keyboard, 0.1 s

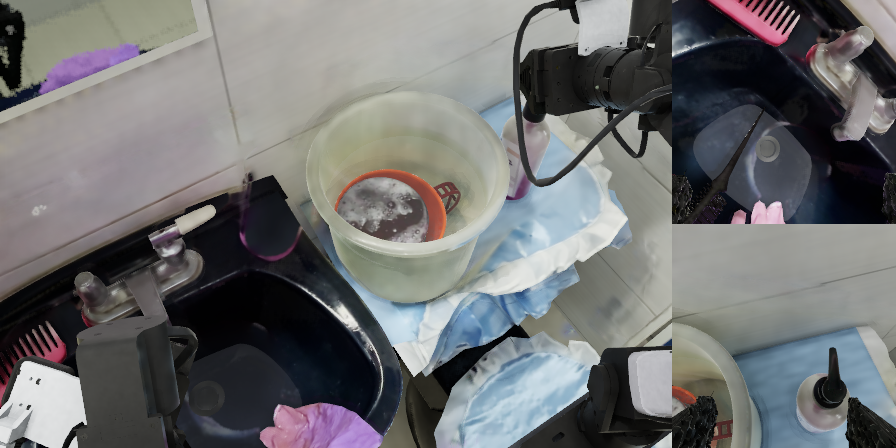R 239 536 507, -27 66 70, 95 8 29, 65. L -198 581 147, -41 78 47, 31 -36 88, 94. Camera 825, 0 87 50, 100 0 0

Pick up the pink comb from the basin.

R> a17 r19 s13 k4 e1 j2 L> a5 f20 w2 i5 q6 l1
